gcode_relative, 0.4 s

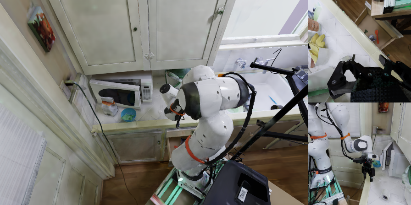R 277 -288 90, -18 -35 -92, -4 94 -35, 84. Camera -25 336 1051, 41 -47 -78, -75 -66 0

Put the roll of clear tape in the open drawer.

G91 G1 X17.5 Y-45.2 Z7.2 A0.2 B-4.0 C6.7 S83.4
